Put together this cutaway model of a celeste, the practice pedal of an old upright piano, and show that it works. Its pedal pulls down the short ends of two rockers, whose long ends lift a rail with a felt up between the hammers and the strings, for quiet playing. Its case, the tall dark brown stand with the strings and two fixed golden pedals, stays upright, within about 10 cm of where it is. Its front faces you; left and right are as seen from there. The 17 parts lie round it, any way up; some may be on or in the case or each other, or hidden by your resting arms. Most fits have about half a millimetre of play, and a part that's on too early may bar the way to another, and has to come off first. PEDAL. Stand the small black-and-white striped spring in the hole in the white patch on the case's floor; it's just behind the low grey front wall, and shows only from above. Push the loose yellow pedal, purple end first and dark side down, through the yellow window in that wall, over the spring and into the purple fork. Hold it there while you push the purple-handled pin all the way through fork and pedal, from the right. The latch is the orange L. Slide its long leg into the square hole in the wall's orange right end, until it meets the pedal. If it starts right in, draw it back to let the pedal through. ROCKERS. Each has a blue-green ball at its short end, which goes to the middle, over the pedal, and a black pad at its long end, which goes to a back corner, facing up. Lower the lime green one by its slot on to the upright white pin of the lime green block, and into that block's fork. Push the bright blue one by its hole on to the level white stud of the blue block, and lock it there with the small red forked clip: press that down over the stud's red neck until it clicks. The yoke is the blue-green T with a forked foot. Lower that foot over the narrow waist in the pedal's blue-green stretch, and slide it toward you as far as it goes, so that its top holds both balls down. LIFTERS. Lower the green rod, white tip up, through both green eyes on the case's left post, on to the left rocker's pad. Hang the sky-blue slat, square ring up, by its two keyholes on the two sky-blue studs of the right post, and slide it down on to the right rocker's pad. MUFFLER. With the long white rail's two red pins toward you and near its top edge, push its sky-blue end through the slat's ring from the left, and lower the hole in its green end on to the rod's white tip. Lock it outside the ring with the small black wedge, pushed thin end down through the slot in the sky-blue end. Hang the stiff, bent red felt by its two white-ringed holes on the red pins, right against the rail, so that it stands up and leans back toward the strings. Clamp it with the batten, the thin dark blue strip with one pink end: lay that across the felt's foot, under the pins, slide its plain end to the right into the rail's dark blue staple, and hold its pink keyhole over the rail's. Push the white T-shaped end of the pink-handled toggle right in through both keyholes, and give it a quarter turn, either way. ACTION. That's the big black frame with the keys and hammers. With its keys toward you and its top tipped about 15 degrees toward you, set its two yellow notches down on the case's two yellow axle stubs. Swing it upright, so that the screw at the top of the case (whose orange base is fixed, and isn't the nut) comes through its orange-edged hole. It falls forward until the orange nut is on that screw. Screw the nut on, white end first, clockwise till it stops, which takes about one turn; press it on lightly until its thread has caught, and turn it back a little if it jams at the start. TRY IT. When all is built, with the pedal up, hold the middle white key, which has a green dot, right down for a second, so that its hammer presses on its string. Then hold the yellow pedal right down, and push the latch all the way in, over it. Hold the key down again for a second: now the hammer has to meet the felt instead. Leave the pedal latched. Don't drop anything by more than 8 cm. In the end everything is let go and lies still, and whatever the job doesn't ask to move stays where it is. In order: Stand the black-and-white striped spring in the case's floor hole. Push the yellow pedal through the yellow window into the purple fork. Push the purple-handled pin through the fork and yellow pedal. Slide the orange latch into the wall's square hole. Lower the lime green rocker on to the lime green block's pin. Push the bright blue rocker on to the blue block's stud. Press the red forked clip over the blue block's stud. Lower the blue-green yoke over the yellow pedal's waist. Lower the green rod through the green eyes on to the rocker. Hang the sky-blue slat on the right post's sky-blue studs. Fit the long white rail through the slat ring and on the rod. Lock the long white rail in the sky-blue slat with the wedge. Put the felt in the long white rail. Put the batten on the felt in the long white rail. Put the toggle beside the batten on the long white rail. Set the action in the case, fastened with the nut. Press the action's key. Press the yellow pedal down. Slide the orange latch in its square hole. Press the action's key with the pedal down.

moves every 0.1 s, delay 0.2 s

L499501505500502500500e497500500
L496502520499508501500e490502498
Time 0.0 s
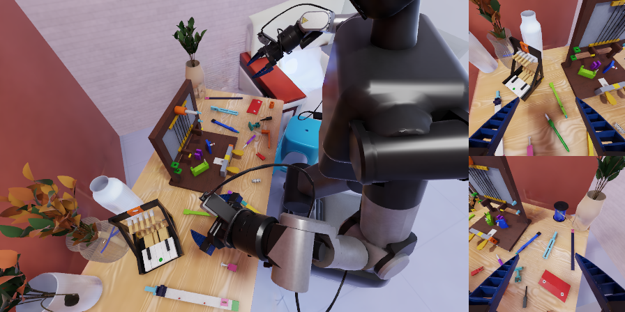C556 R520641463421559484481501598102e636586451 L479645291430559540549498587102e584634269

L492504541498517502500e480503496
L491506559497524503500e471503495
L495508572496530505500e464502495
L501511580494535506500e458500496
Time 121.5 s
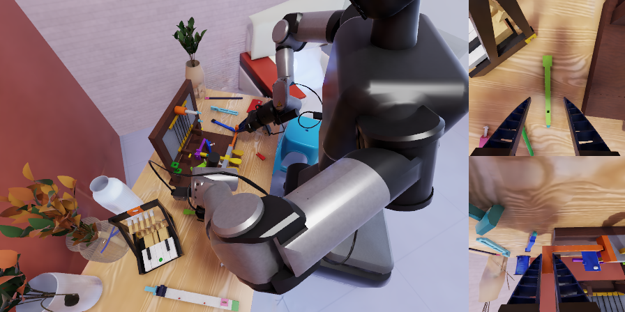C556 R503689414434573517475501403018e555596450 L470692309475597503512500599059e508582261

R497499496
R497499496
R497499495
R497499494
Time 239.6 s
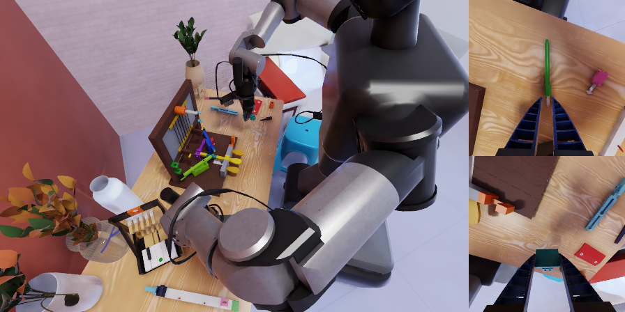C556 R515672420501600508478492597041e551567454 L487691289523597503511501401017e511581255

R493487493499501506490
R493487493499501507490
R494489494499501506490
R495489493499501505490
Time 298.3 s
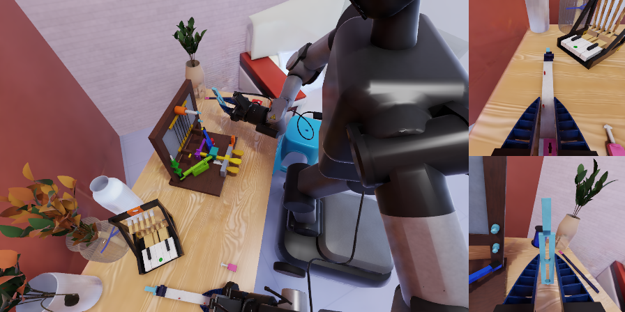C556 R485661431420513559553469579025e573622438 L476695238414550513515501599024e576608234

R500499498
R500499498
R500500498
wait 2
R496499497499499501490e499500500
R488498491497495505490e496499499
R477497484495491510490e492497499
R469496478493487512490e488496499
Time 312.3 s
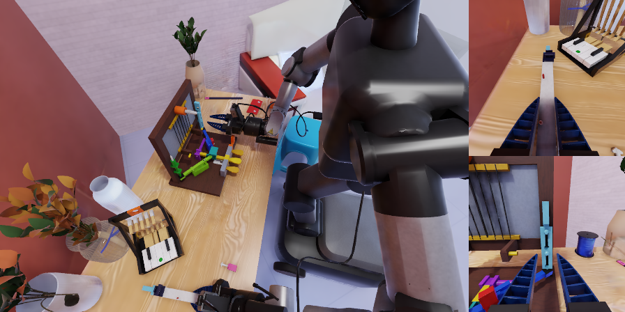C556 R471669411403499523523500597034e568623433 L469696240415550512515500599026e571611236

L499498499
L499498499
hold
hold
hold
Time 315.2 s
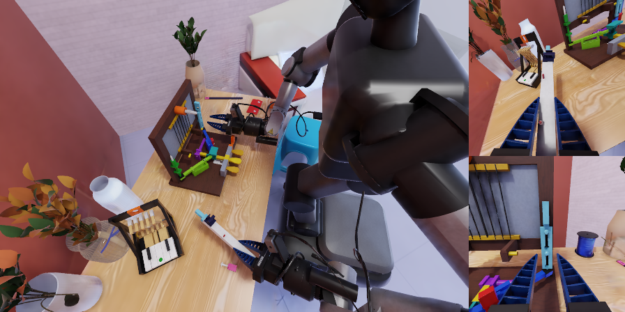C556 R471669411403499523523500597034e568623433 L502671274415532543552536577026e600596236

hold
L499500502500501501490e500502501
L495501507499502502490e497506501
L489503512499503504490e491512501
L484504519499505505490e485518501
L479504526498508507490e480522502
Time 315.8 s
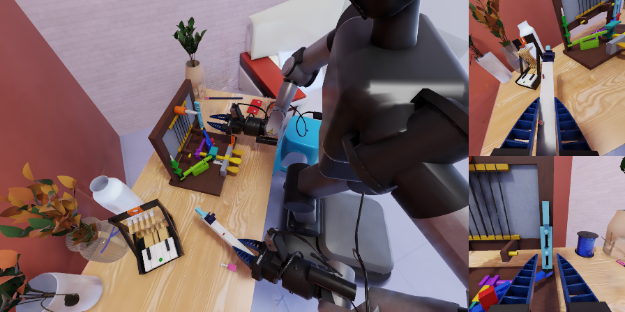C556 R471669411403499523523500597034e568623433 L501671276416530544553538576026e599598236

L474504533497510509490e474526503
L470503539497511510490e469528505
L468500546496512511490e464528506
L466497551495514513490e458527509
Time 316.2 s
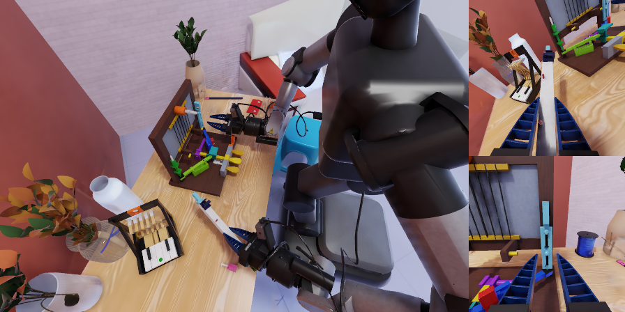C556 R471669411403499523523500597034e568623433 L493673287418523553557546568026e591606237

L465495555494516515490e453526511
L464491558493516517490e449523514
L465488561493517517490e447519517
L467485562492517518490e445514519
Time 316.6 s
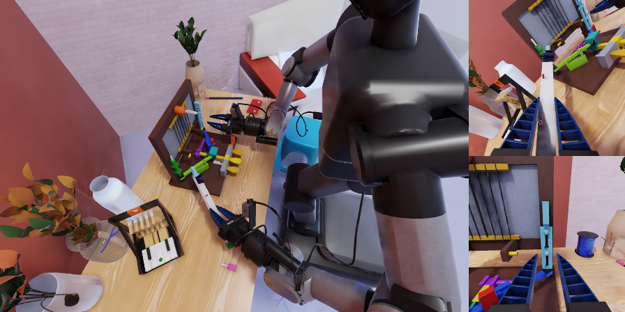C556 R471669411403499523523500597034e568623433 L480672308427514567559562551026e574616241

L467481561491517519490e444508521
L470479560490517520490e444503523
L472477556490516521490e446498524
L475476553489515521490e449493525
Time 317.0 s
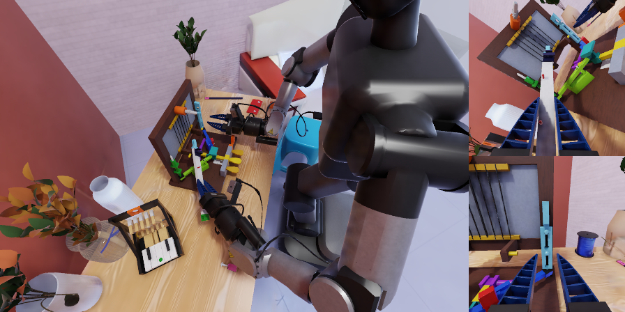C556 R471669411403499523523500597034e568623433 L467666332443506582550582528026e552621249

L476475548489514521490e453489524
L478476543489513520490e457486524
L480477537490511519490e462484523
L482477532491510517490e468484521
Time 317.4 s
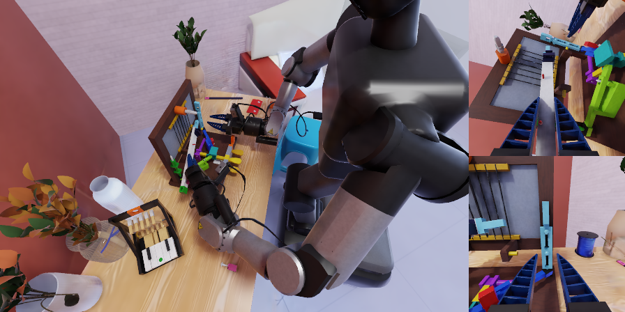C556 R471669411403499523523500597034e568623433 L457657353460506591527596506026e533619258

L485480526492508514490e474484518
L487482520494506512490e479486514
L490487514495504509490e485489511
L494493508497503506490e491493507
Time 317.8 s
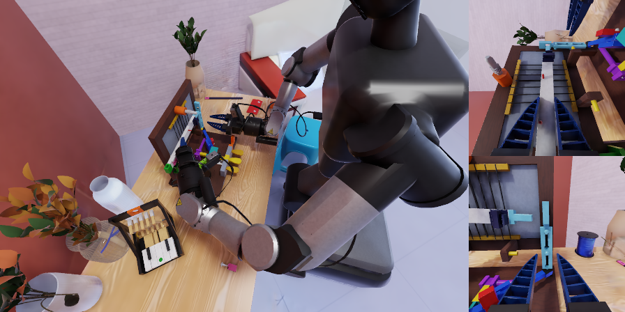C556 R471669411403499523523500597034e568623433 L451650364470509595506600493026e521613265

L496496503e496497504
hold
hold
hold
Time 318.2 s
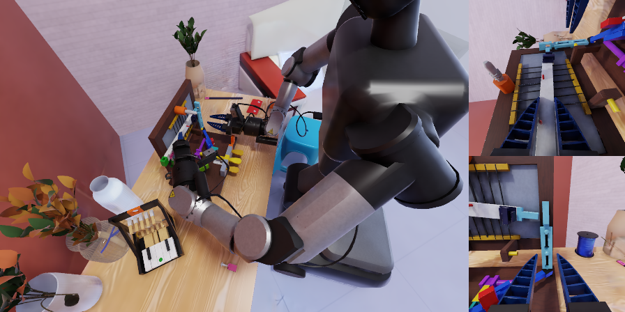C556 R471669411403499523523500597034e568623433 L449647367473511596496599488026e517610268

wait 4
L500500502
L501500503500501499490
L502501504
L502502504
L502503502
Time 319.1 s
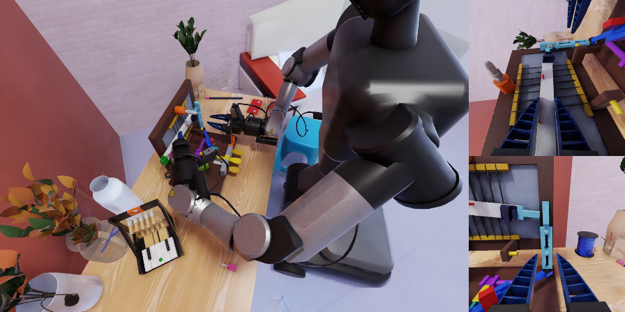C556 R471669411403499523523500597034e568623433 L449646368474510596497599489026e517610269

L502502501
L501502500
L501502500
L502502500
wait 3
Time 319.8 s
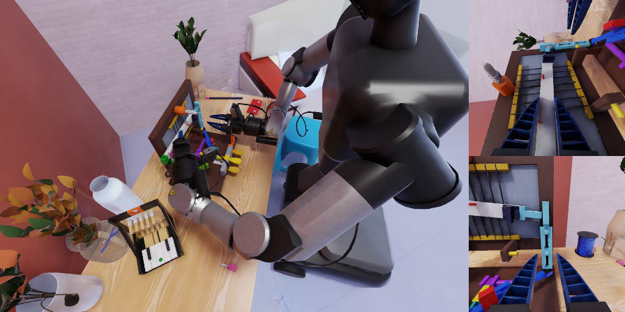C556 R471669411403499523523500597034e568623433 L449646369474510596497599488026e517610269

hold
L500502499
L501502499
hold
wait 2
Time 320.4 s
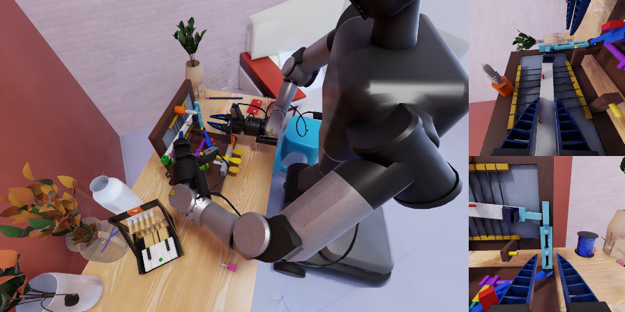C556 R471669411403499523523500597034e568623433 L450647369474511596497599488026e517610269

hold
L500500502
L501500504500501500490
L501500504
L500499504
L500499504
L501499504
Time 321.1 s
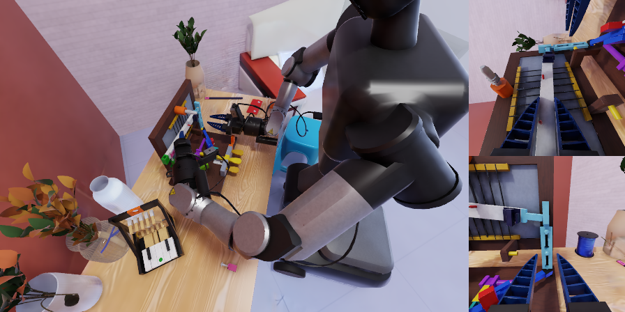C556 R471669411403499523523500597034e568623433 L450647369475511596497599488026e517611269

L501500504
L501500504
L501500504
L501500504
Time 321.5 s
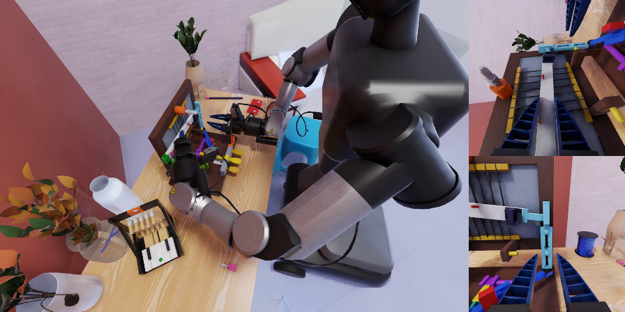C556 R471669411403499523523500597034e568623433 L450647370475511596497599488026e517611270

L501500504
L501500504
L501500503
L500499502
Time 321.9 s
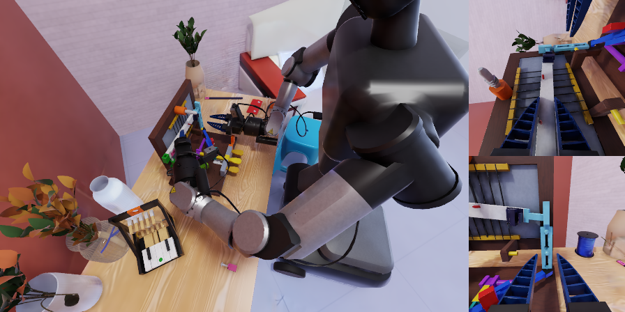C556 R471669411403499523523500597034e568623433 L450647371475511596497599488026e517611270

hold
hold
hold
hold
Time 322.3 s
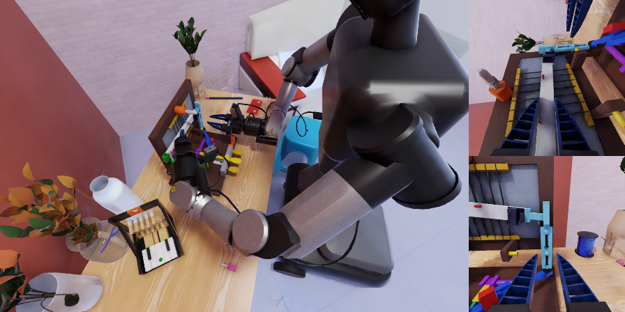C556 R471669411403499523523500597034e568623433 L450647372475511596497599488026e517611271

L501500503
L501501505
L501500504
L501500503
L501500503
L501500504
L501500504
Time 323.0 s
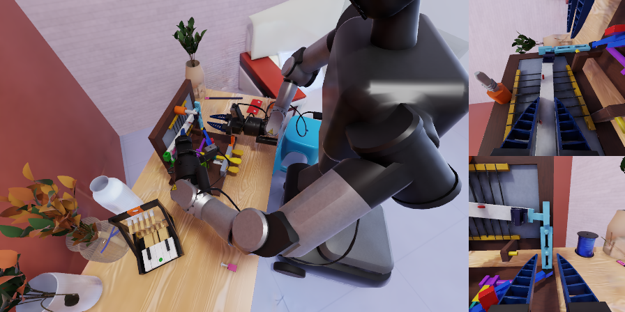C556 R471669411403499523523500597034e568623433 L451648373475511596498599488026e517611272

L501500505
L501500504
L501500504
L501500505
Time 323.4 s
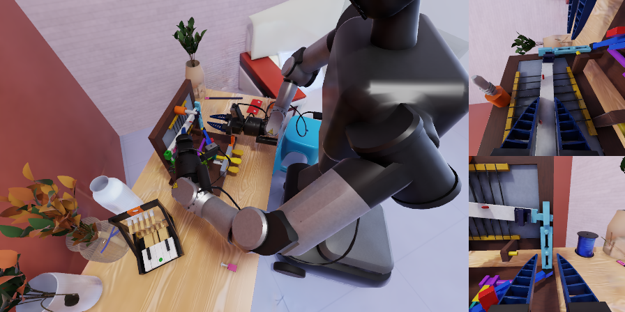C556 R471669411403499523523500597034e568623433 L451648375475511596498599488026e517612272

L502500505
L501500504
L501500504
L501500504
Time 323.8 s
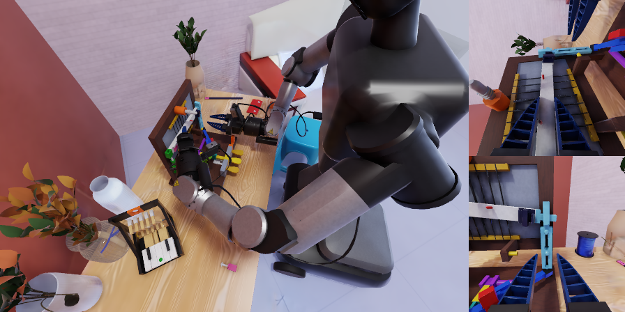C556 R471669411403499523523500597034e568623433 L451648376475511596498599488026e517612273

L501500502
hold
hold
hold
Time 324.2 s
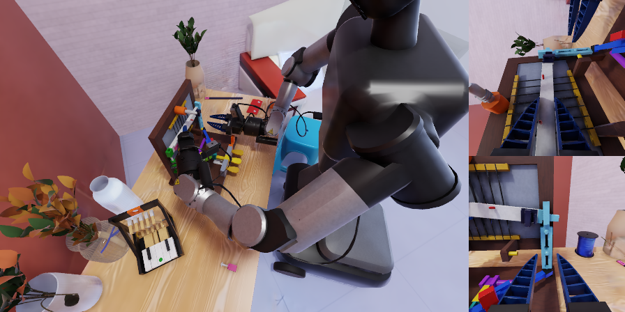C556 R471669411403499523523500597034e568623433 L452648377475511596498599488026e516612274

L500501500501501500490
L500503500
L500503500502500500490
L500503500503500499490
L500504500503500499490
L500503500503500499490
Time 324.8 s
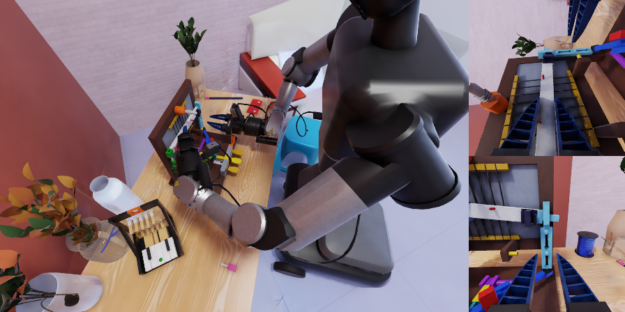C556 R471669411403499523523500597034e568623433 L452649377476509597497599490026e517613275

L501502500
hold
hold
hold
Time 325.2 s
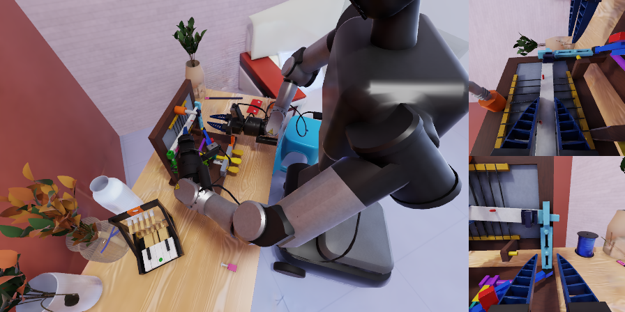C556 R471669411403499523523500597034e568623433 L452650377476507597498600493026e517615277

L500502500
L500503500503500499490
L500504500504500499490
L500504500503500499490
L500504500503501499490
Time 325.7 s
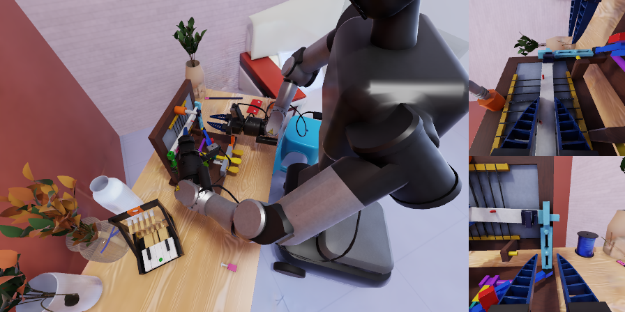C556 R471669411403499523523500597034e568623433 L452650377476505597499600494026e517615279

L500504500503501499490
L500502500
hold
hold
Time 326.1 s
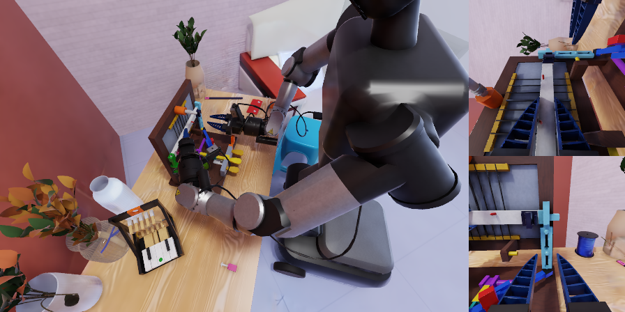C556 R471669411403499523523500597034e568623433 L452652377476501597500600499026e518617283

hold
L500500500500500500514
L500500500500500500508
L500500500500500500506
hold
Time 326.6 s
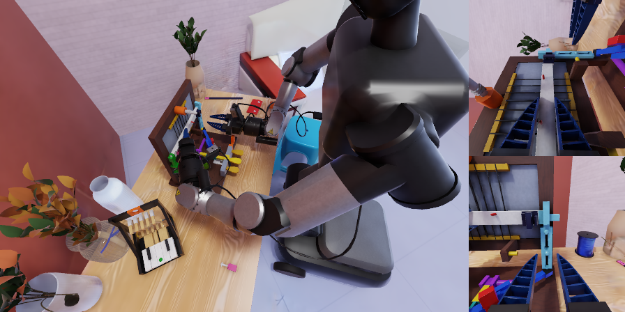C556 R471669411403499523523500597034e568623433 L452652377476501597500600499030e518617284

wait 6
L502501484e504501485
L509500456e512500459
L511501447e515499451
L507502470e510499472
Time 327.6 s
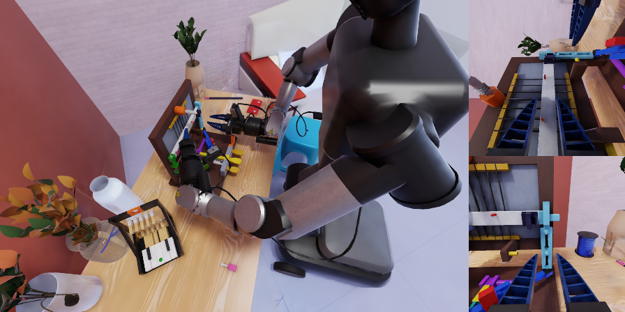C556 R471669411403499523523500597034e568623433 L453652373477500597500600500034e519617281

L504500493
L501498500
hold
hold
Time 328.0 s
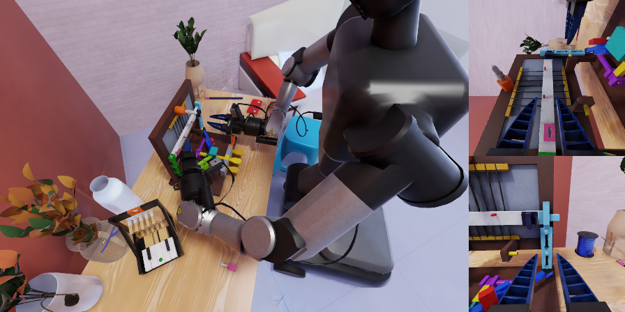C556 R471669411403499523523500597034e568623433 L455652363477501597500600499034e522617271

hold
hold
hold
hold
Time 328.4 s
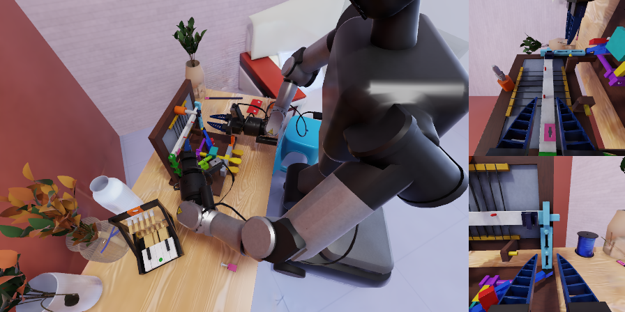C556 R471669411403499523523500597034e568623433 L455652363477501597500600499034e522617271

R504502504e503500503
R514507514501498500500e512498511
R529516528502495499500e524495522
R546526539503492496500e536491531
R561533545504490492500e545485536
R576537547504488488500e550477537
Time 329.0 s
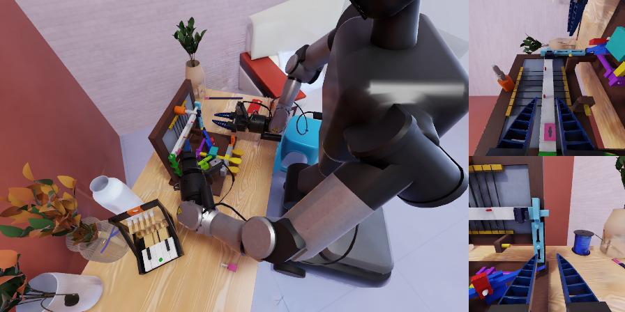C556 R476671416402498519519500598034e572622437 L455652363476501597500600499034e522617270

R589538544503487484500e551470536
R600537541502487480500e549463533
R604532535501487477500e545459528
R602525530500488476500e538458522
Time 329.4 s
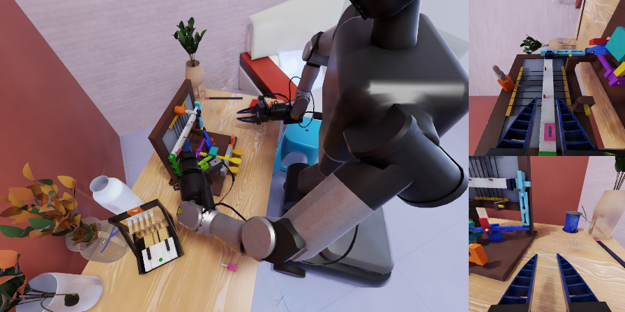C556 R504684433401512501501495600034e591614452 L455652363476501597500600499034e522617270

R591517525500491478500e528462516
R573511519500494483500e519470510
R545505511500496489500e511482505
R519502505501498495500e505492502
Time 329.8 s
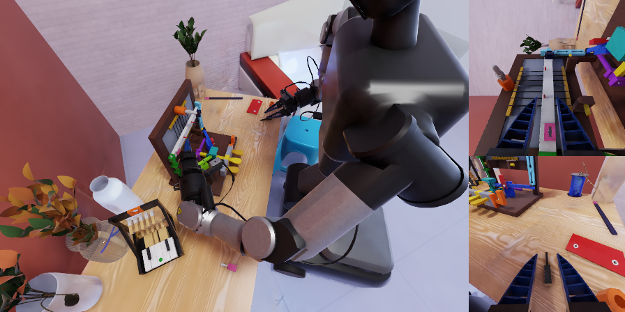C556 R547695445412544484481499598034e607597461 L455652363476501597500600499034e522617270

R503500502
hold
hold
hold
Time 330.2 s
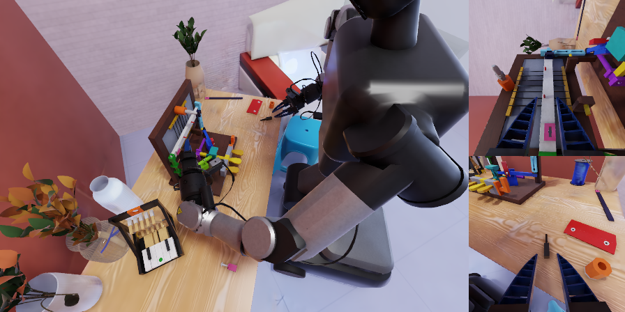C556 R555696447415550482478500598034e609593462 L455652363476501597500600499034e522617270

hold
R496504499500500500493
R492508498500500500493
R488509497
R488508498
R489507499
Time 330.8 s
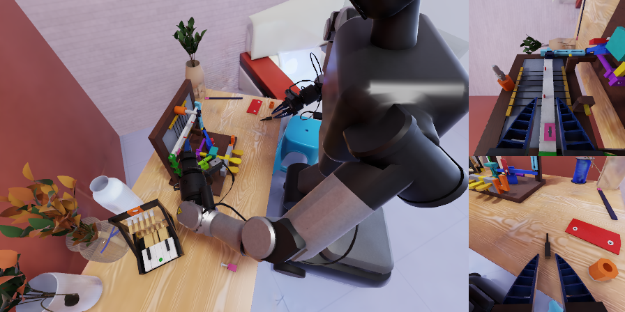C556 R554698446416550481478500598028e609595462 L455652363476501597500600499034e522617270

R492505500
R491504500
R491504499
R490503499
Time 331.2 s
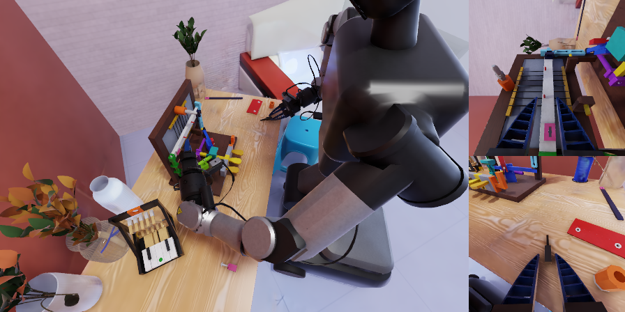C556 R551701445416550481478500598028e608598461 L455652363476501597500600499034e522617270

R491503499
R493502500
R496500501500501501472
R498500501500501500472
